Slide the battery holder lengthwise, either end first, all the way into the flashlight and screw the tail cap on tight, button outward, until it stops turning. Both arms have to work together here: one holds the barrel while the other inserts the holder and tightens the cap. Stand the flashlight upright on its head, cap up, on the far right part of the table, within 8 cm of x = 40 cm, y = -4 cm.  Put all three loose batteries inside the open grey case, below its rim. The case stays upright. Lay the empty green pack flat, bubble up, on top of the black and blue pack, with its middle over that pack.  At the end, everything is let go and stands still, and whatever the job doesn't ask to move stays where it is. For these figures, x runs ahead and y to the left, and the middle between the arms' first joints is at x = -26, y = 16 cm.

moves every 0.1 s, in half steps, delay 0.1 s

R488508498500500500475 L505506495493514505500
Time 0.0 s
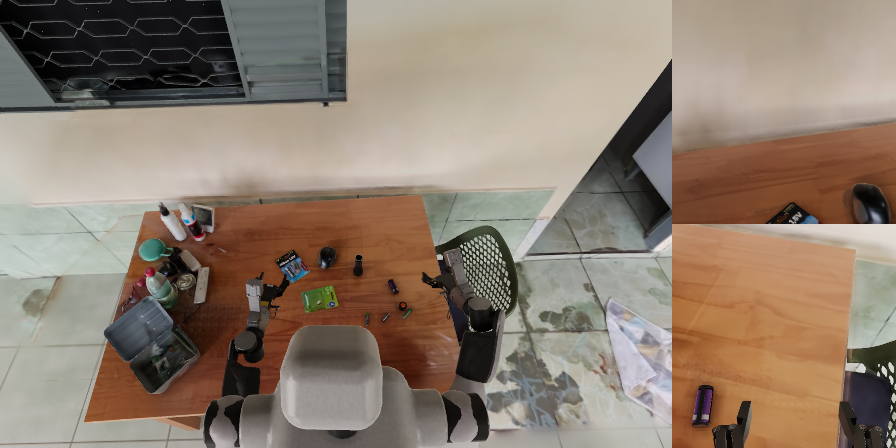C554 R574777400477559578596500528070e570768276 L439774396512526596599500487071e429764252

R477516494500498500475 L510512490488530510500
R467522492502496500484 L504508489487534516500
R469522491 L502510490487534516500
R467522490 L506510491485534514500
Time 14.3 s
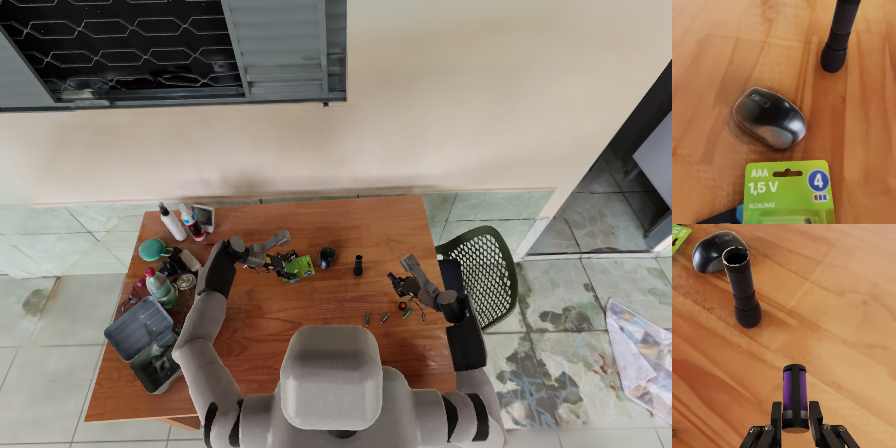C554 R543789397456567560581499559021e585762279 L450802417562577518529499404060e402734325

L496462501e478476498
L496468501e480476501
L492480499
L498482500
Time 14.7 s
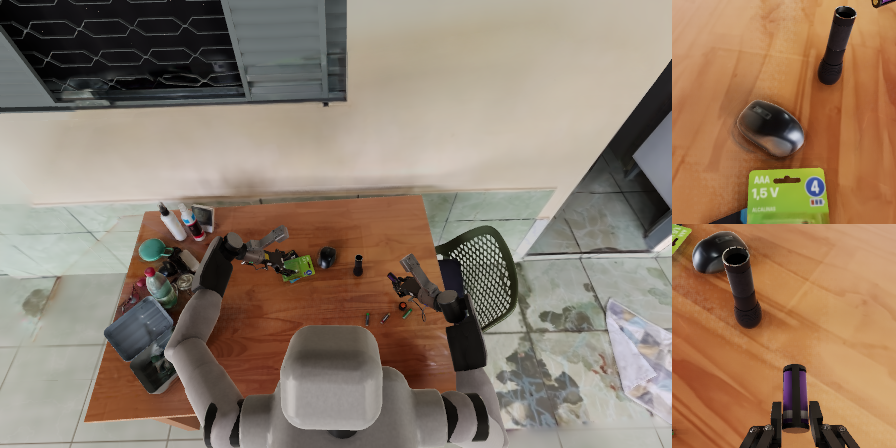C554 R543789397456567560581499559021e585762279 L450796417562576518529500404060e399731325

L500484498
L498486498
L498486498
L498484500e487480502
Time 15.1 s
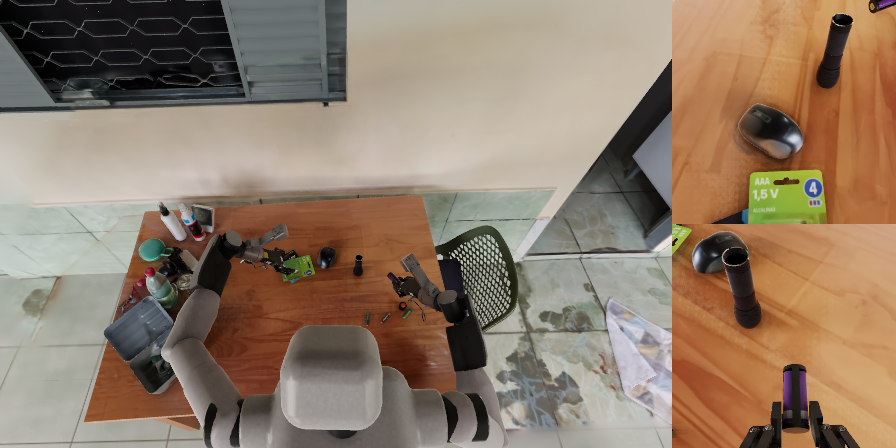C554 R543789397456567560581499559021e585762279 L450793417562576518529500404060e398730324

L500486500e489480504
L494496501
hold
hold
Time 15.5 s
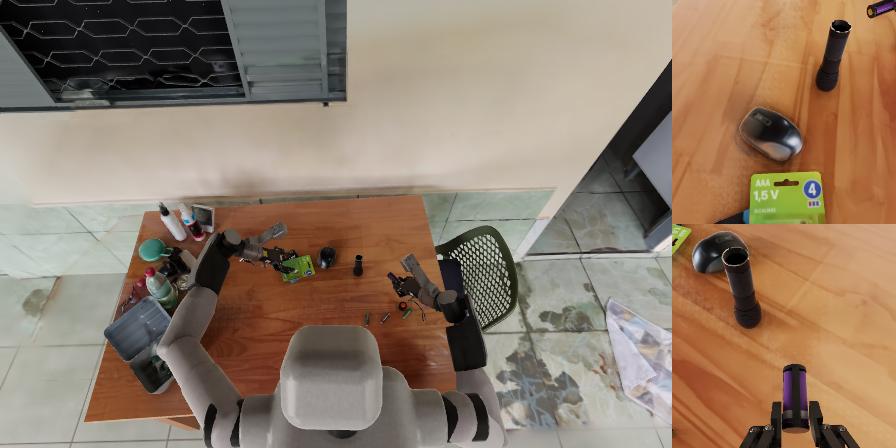C554 R543789397456567560581499559021e585762279 L449791417562576518529500404060e396728325

hold
L514506498503502496500e500504498
L556516493510504488500e504520490
L607528482519506473500e508540479
L648526464522504457500e511554469
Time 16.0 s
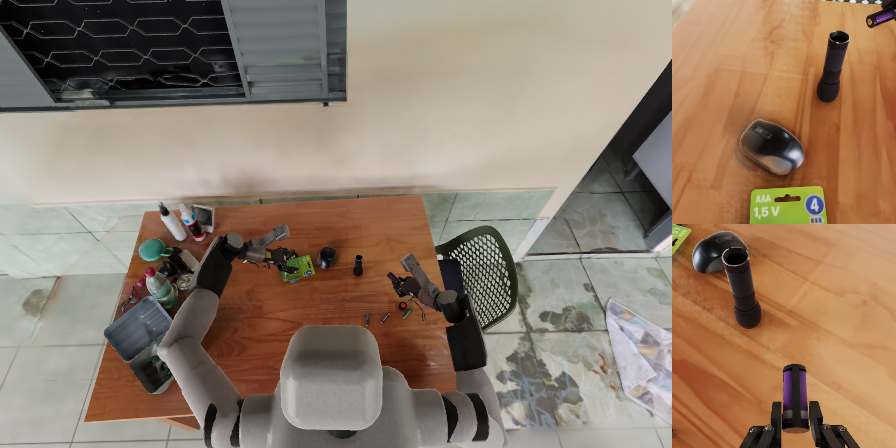C554 R543789397456567560581499559021e585762279 L457792418567570523528504404060e397730323

L656516454519496448500e513562460
L645500450516488444500e514562456
L618486451510482443500e514554456
L580484459502480454500e511542461
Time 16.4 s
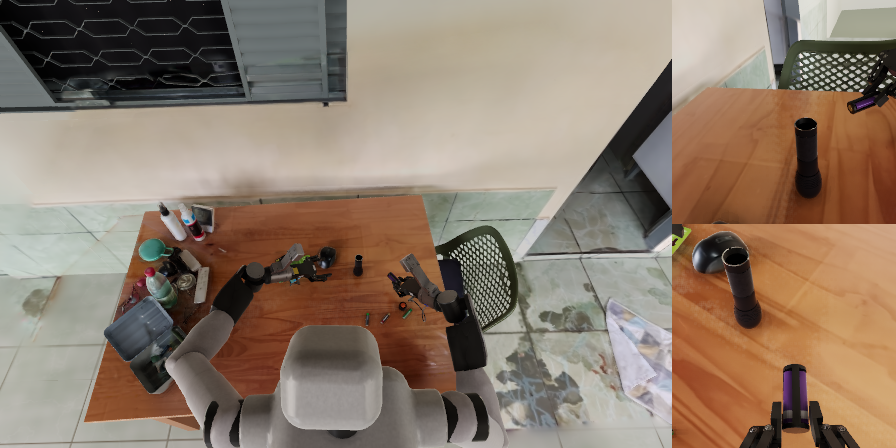C554 R543789397456567560581499559021e585762279 L485791412586536537537507407060e399741316

L544492471499486471500e507526473
L519498485500496488500e504512489
L505502495
hold
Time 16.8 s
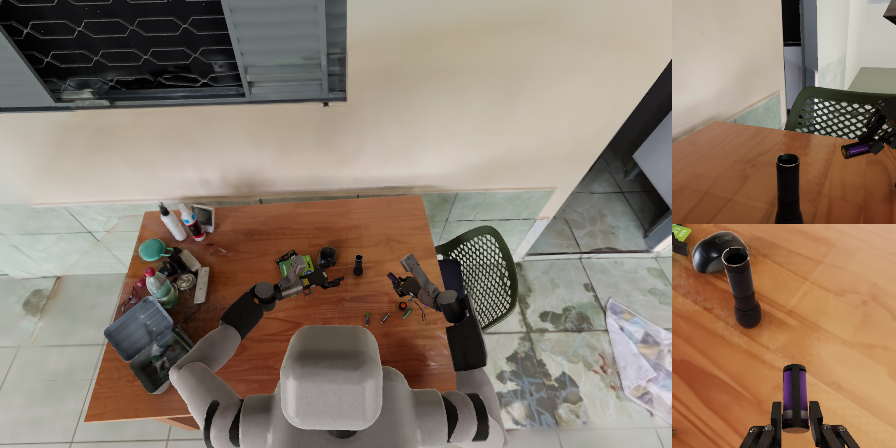C554 R543789397456567560581499559021e585762279 L493789407588520544545500411060e400746312

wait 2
L527506509500490500500
L554512519500480500500
L571512514498482500500
L563512513498486500500
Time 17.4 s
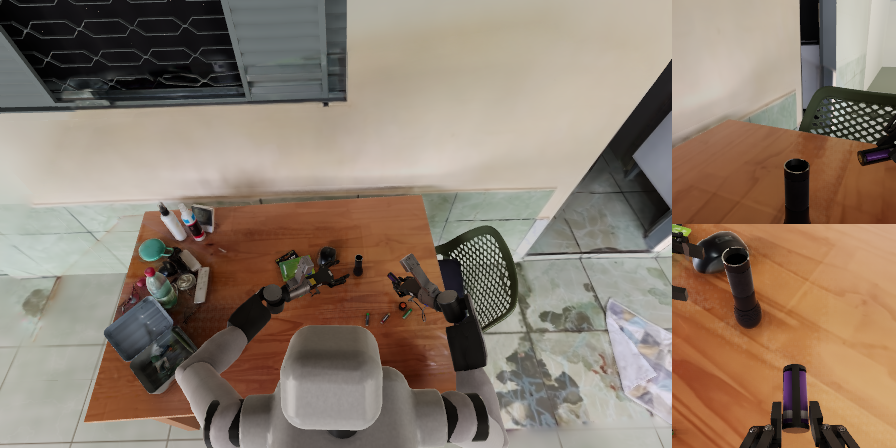C554 R543789397456567560581499559021e585762279 L499791411583521552553500415060e404748312

L545508512500488500500
L533510512500494500500
L524510512
L522506514
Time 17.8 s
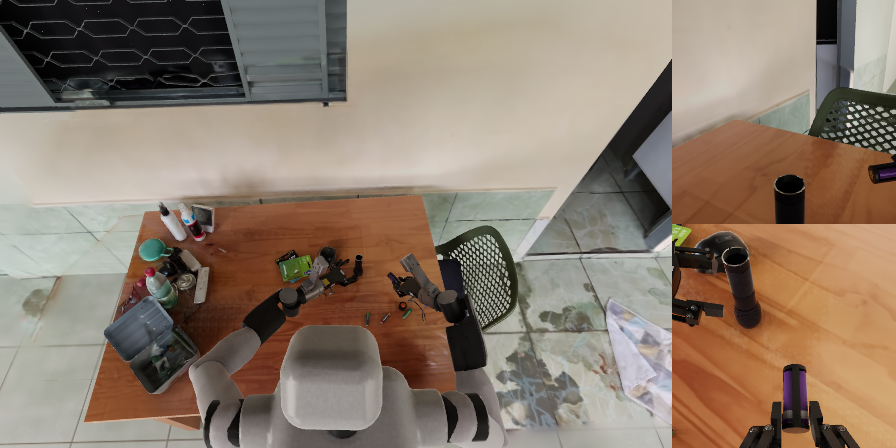C554 R543789397456567560581499559021e585762279 L508793413579521558559500419060e410752314

L518502511
L515504509
L509502508
L509502506
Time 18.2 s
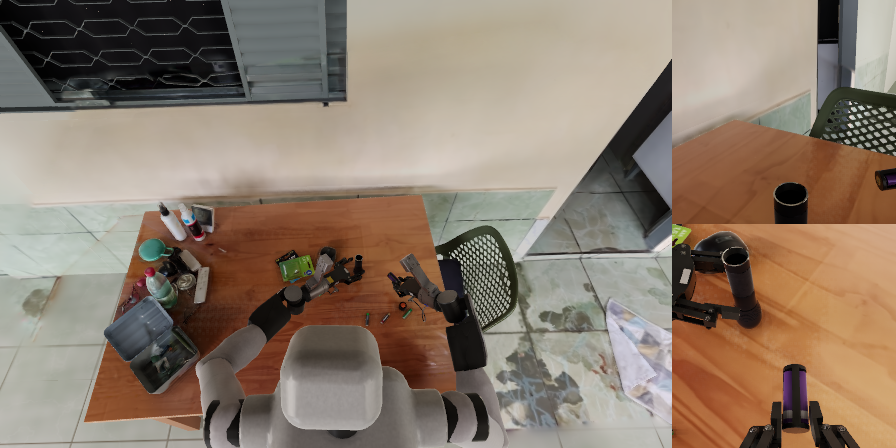C554 R543789397456567560581499559021e585762279 L511794415579521558559500419060e414752316

L511502508
L513502508
L511502508
L506500503
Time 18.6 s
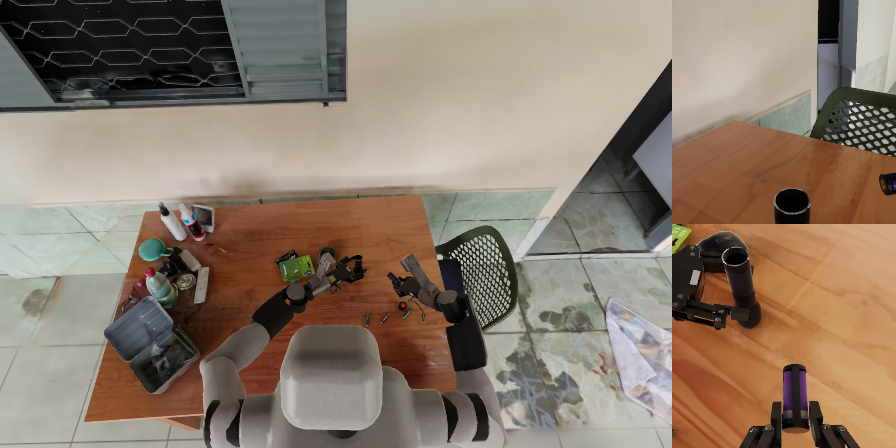C554 R543789397456567560581499559021e585762279 L513794417579521558559500419060e416752317

hold
L502500500500498500460
L502500500500498500460
L502500498500500500460
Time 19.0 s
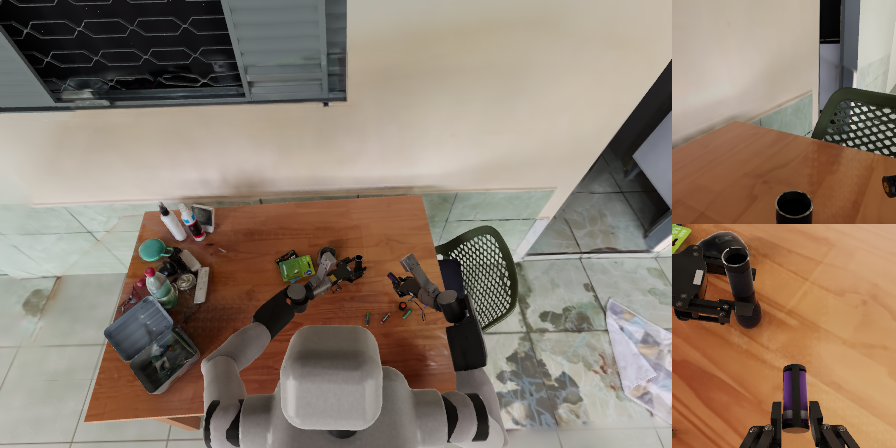C554 R543789397456567560581499559021e585762279 L513794417579521558559500420039e417752317

L500500498500500500471
L500500500500500500473
L500500500500500500473
L500500500500500500473
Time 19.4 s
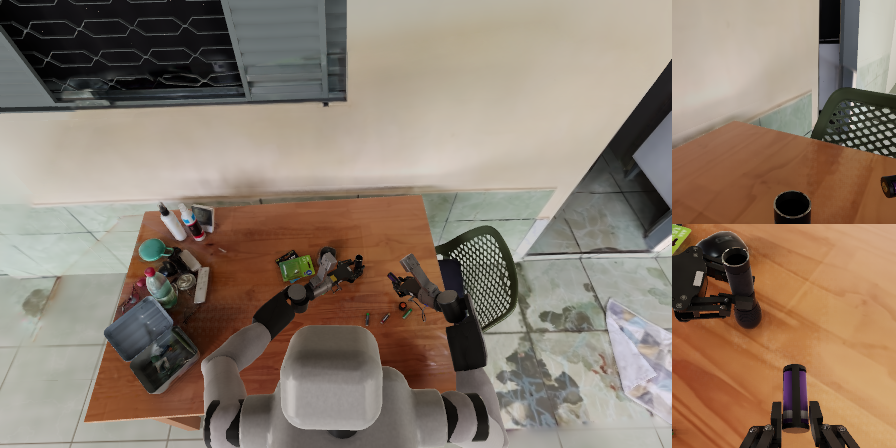C554 R543789397456567560581499559021e585762280 L513794417579521558559500420028e416752317

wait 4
R494498501 L500476502505502507490
R487496502 L499450504510504512490
R483496503 L499456508519506517490
R483494503 L500480510526508525490
R483494503 L499500508526508527490
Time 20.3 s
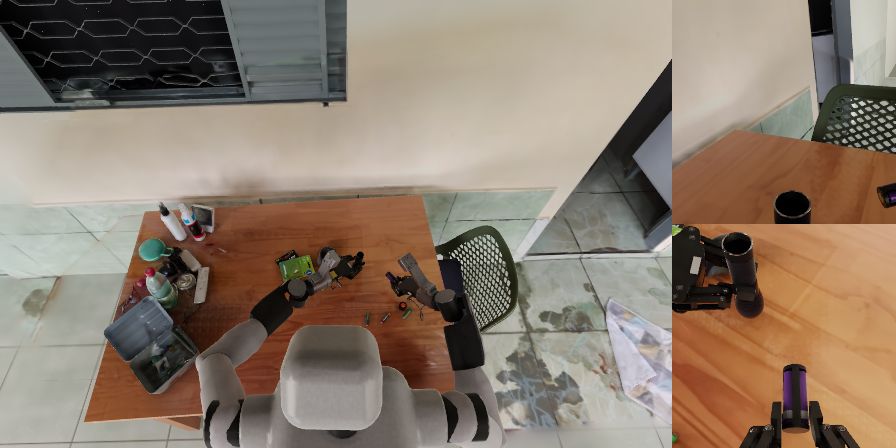C554 R541789397456567560581500559021e584762280 L513789418578524557556514418028e413749319

R483492503 L498496510526508527490
R483492503 L498498512526508527490
R483492503 L498496512526508527490
R483494503 L498496512526508527490
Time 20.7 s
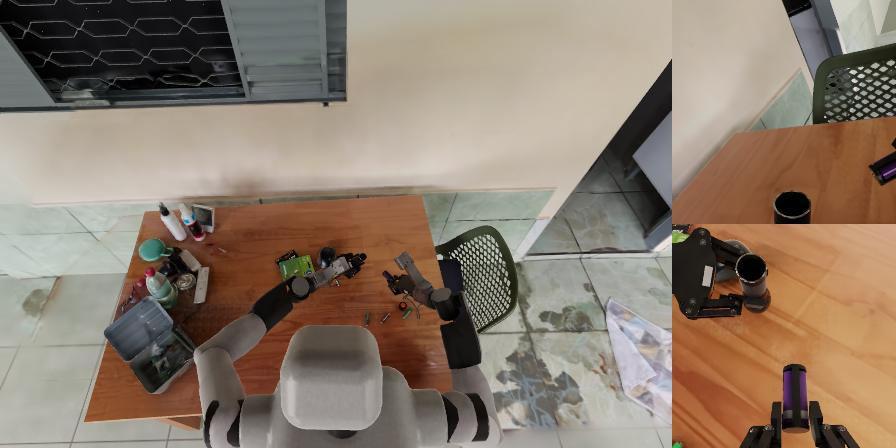C554 R538788398456567560581500559021e583763282 L513789419577529557545539420028e413746322

R483494503 L498498512526508527490
R483494503 L500496510526508527490
R483492503 L498498510526506527490
R483492505 L498496510526508527490
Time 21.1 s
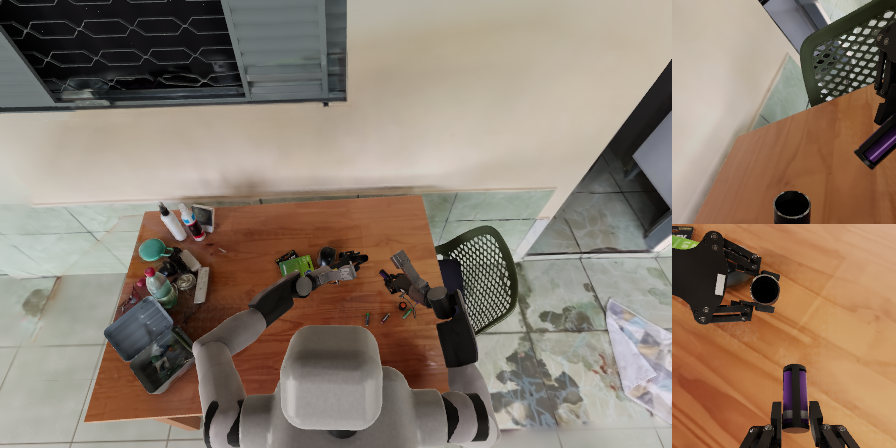C554 R536787399456567560581500559021e582764283 L513789421574533559531562427028e412743325

R483492505 L501496508526508527490
R483494503 L500496512526508527490
R483494503 L500496510526508527490
R483494503 L500496510526508527490
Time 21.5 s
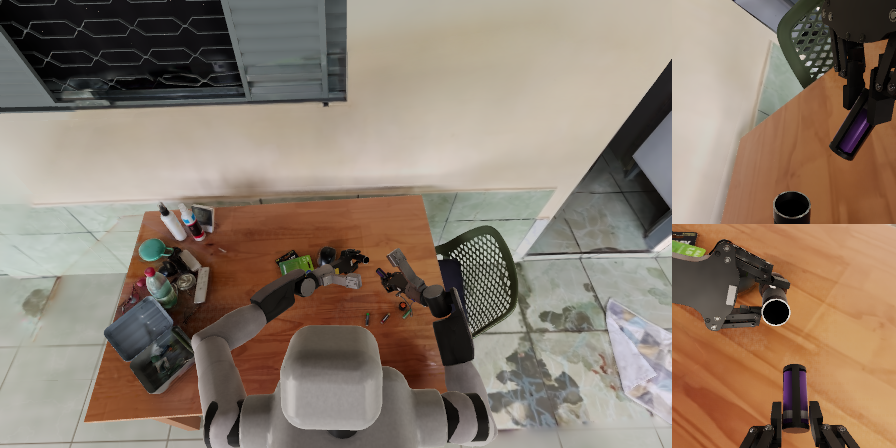C554 R533786399456567560581500559021e580764285 L512789423570536561512578439028e412739328

R483494505 L501496508524508526490
R483496505 L503496509526508527490
R485496508 L505494509526510527490
R486498508 L505496507524510524490
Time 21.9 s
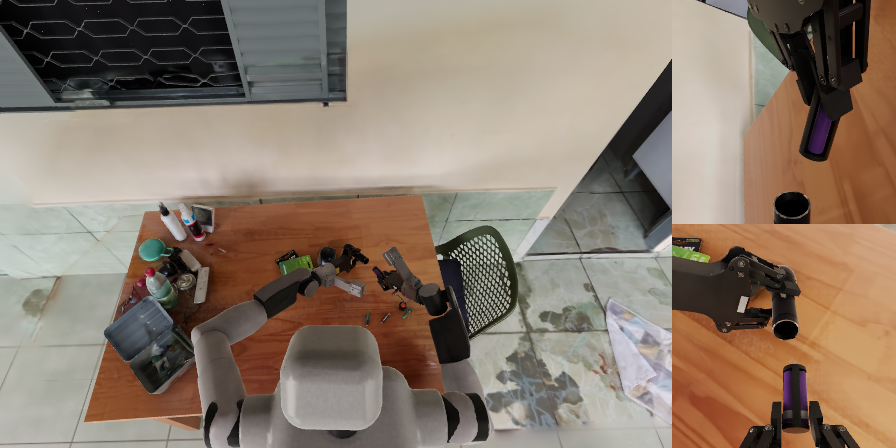C554 R530785400456566561581499559021e579765287 L512790425566539564492589454028e412736331

R488500508 L502496511524508524490
R491500505 L501498506516504515490
R491500505 L502496502505502505490
R490500509 L500496502
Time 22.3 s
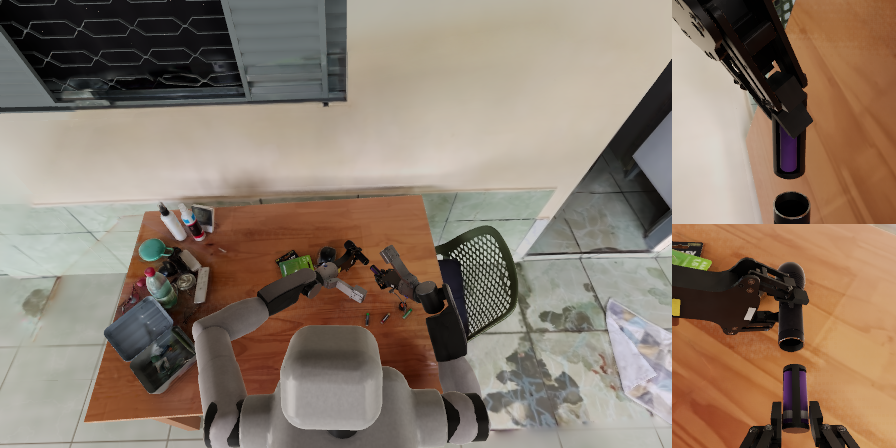C554 R528785402456566561581499559021e578765289 L512789426564539566478592467028e413734333

R491500507 L500496502
R496500501
hold
hold
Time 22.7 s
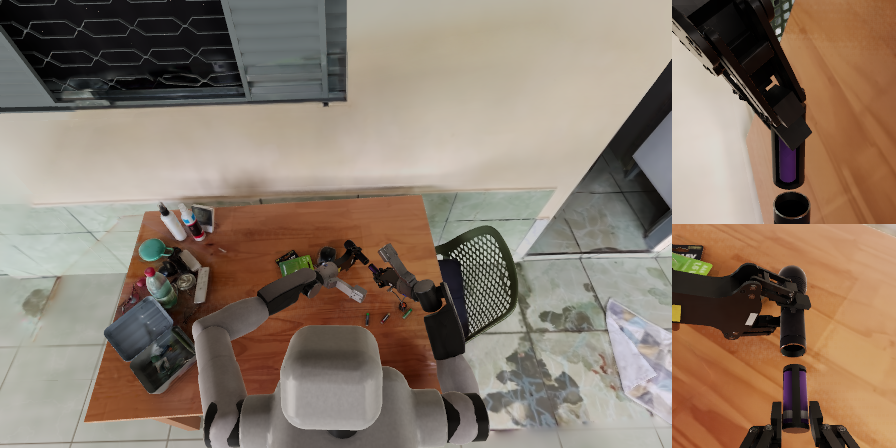C554 R527784403456566561581500559021e577765290 L512789426564539566478592467028e413733333

hold
R497504504
R493504507
R490504510
R490502512
R492502509
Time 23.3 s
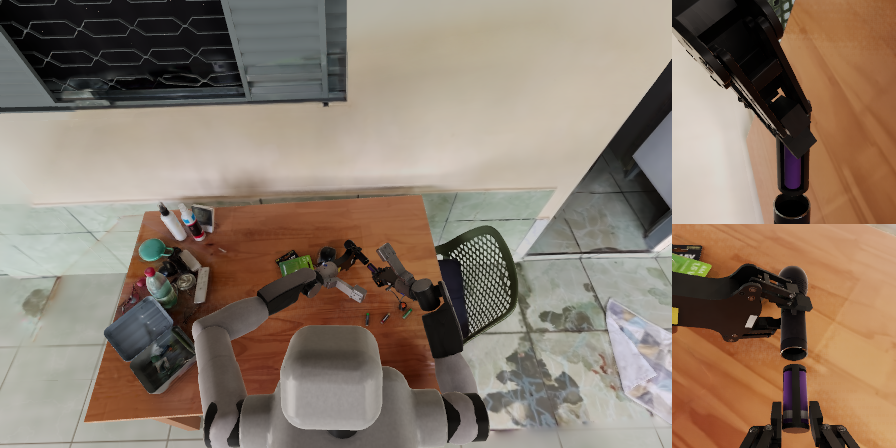C554 R525785404456567560581500559021e576765291 L512789426564539566478592467028e413733333

R494500509
R492502511
R492502513
R490502512
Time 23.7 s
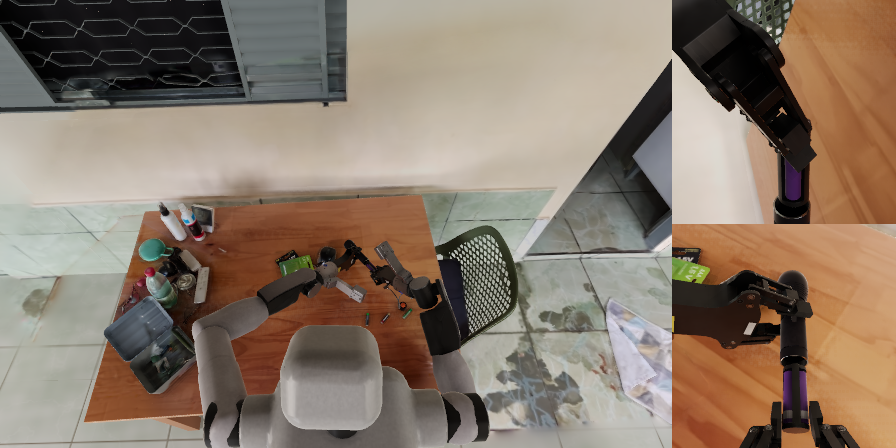C554 R524786406456567560581500559021e575765293 L512789426564539566478592467028e413733333

R494500509
R492500509
R492502511
R492502513
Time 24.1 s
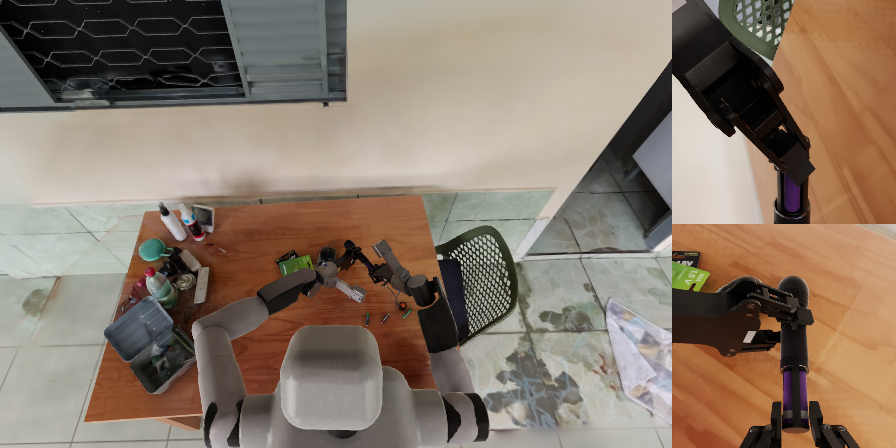C554 R523786408456566560581500559021e574765295 L512789426564539566477592467028e413733333

R492502513
R494502509
R495502507
R492502509
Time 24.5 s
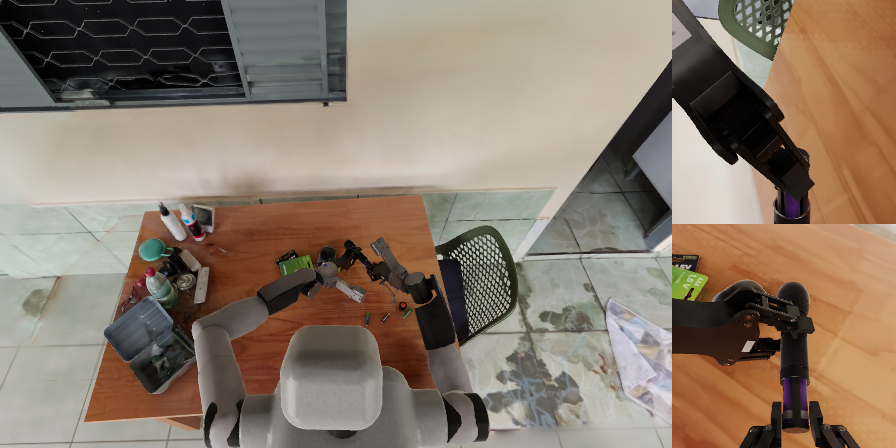C554 R521786410456567560581500559021e572765297 L512789426564539566477592467028e413733333

R492502513
R492502513
R494502509
R497502504500500500517
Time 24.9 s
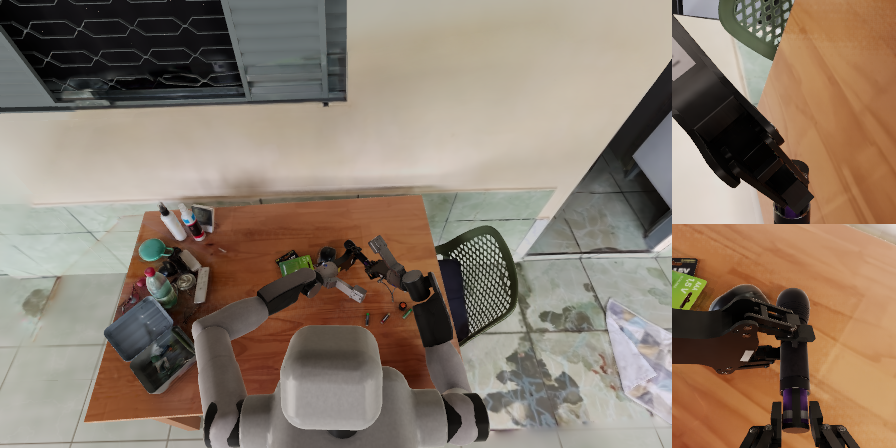C554 R520786412456567560581500559021e571765298 L512789426564539566477592467028e413733333

R500500502500500500517
R500500502500500500515
hold
hold
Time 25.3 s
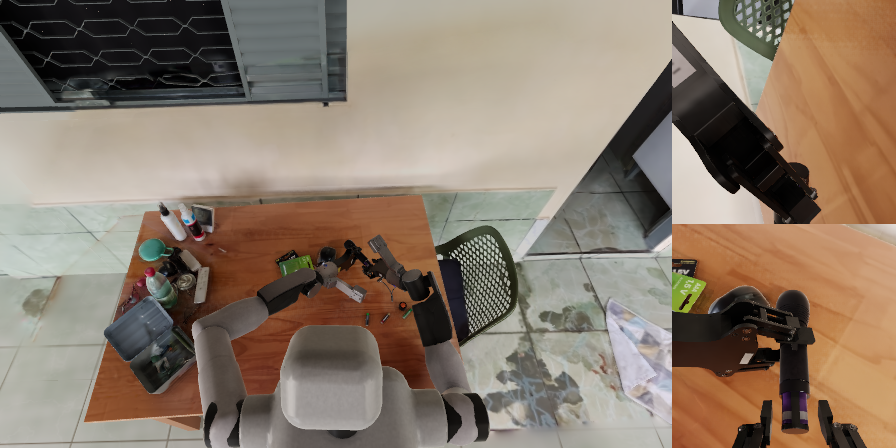C554 R520786412456566561581500559037e571765298 L512789426564539566477592467028e413733333

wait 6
R513498482
R527494462
R536496453497496495512
R538500454493492493512
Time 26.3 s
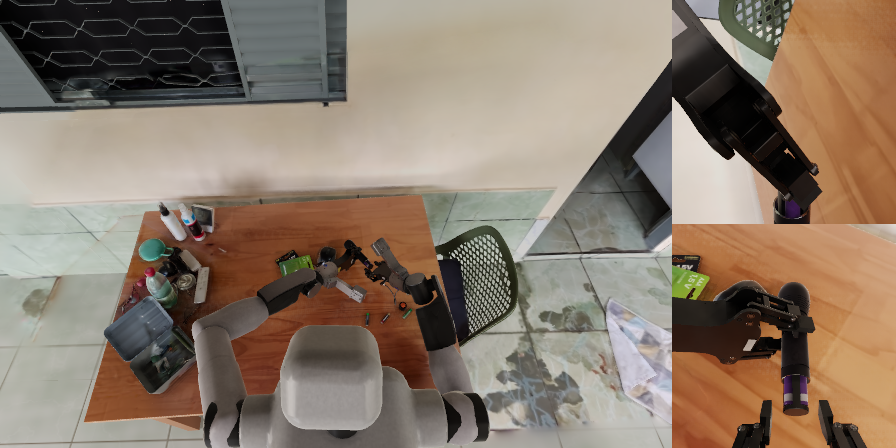C554 R522786408456567560580500560039e574765296 L512789426564539566477592467028e413734333

R537502462491486484508 L495496495494498487490
R536506470488480478500 L487494492486494473490
R533504475488476474500 L475500490483492469490
R536506478489476472500 L475500490483492469490
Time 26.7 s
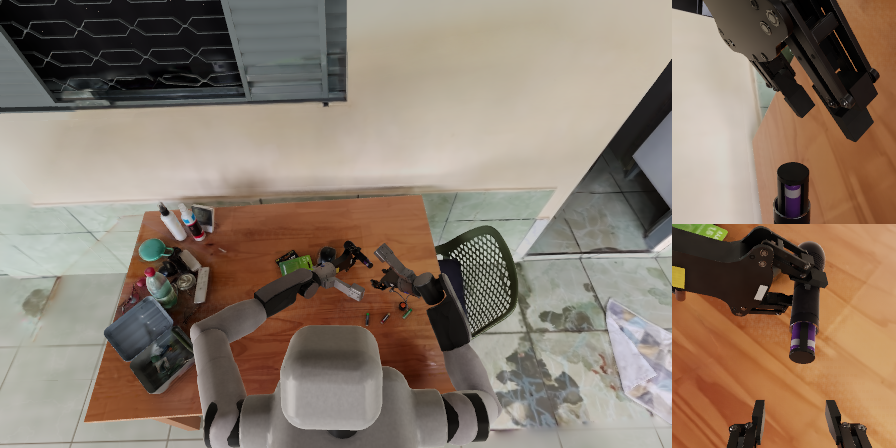C554 R528787400457576549572496569049e586759297 L511787425567535565490592461028e411735331

R534508477486476473500 L478498488483494469490
R534506477486476473500 L478498488483494469490
R536504480486476473500 L475500490483492471490
R536504478486476473500 L475500490483492471490
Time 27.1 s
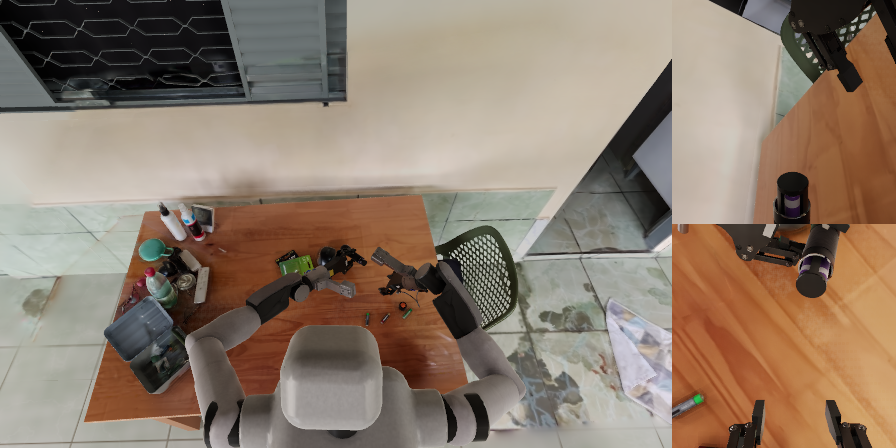C554 R534789394464587533557493582049e597747305 L507786423572527564512586451028e408739326

R536504480488476474500 L485500493489496482490
R534504479488476474500 L492504497497498495490
R534504479488478474500
R534502479488478476500
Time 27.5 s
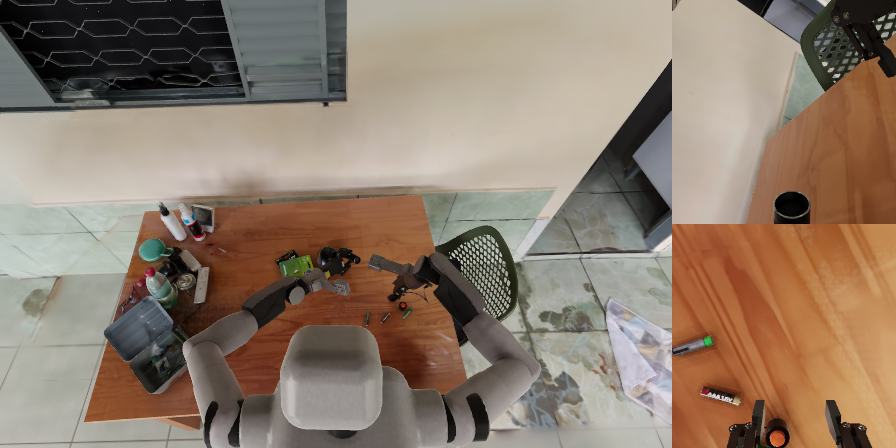C554 R540791388476595518541493591049e603736313 L505786422573523565523581446028e407740324

R530502481488478478500e516434537
R527502486489482480500e512436535
R528498493495486483500
R515496496497492491500
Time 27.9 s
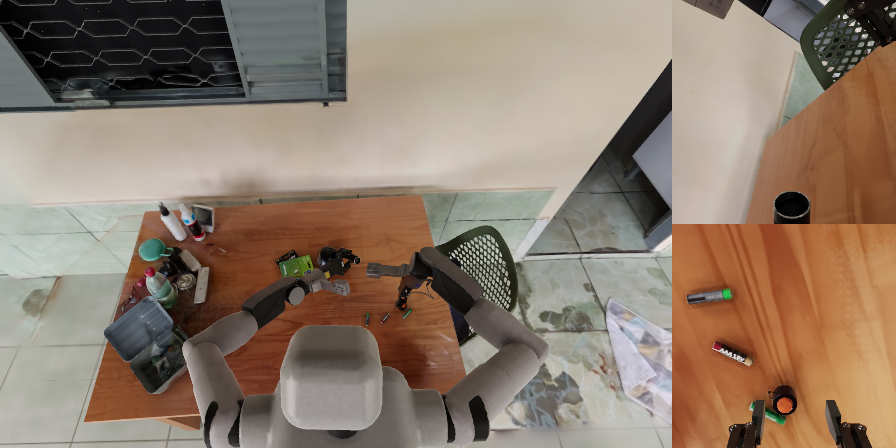C554 R545792384489599507526496597049e605725319 L505786422573523565523581446028e407741324

R511500494497494493500
R512502492495492491500e501466516
R510502490493490491500e501460520
R517498497496492489500
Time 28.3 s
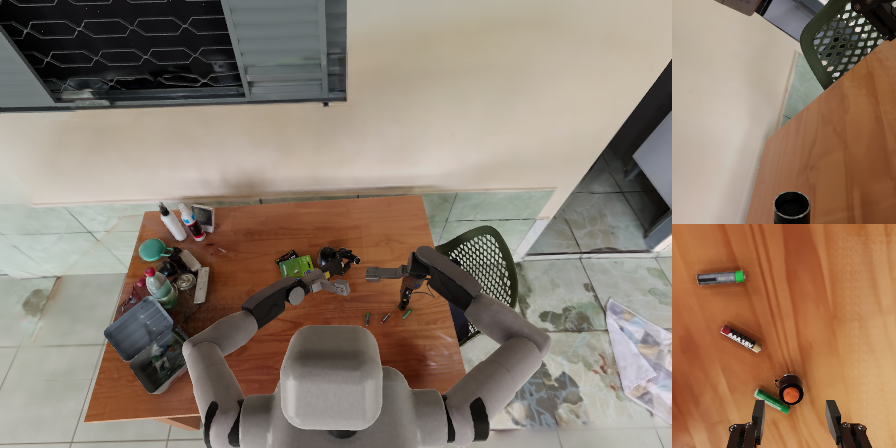C554 R546793382494600503520498598049e605721322 L505786422572523565522581446028e407741324

R513498494495492491500
R507500493497494493500
Re501478508
Re501480506
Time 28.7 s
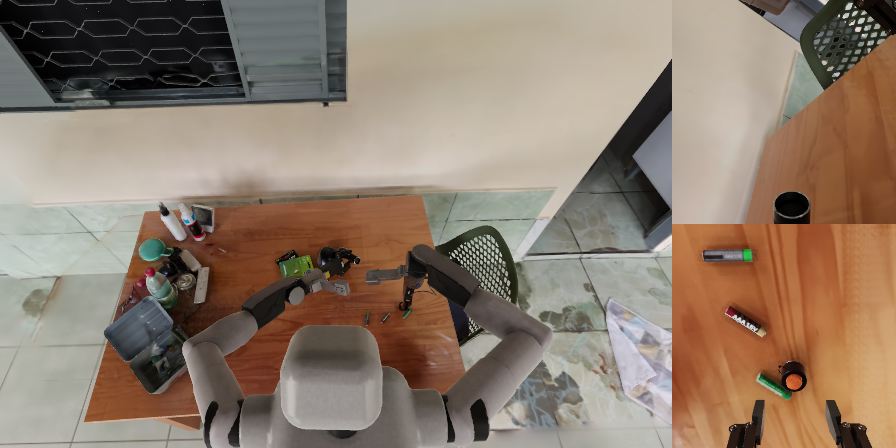C554 R548793380499600500515500599049e605717324 L505786422572523565522581446028e407741324

R506496503
hold
hold
hold
